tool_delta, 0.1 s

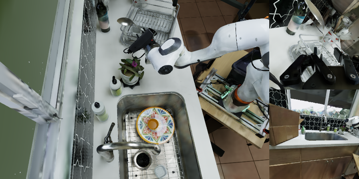R 39 758 759, -32 22 92, 73 -56 39, 48. Camera 1219, 0 89 45, 100 0 0

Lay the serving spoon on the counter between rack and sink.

R501500542500500499499
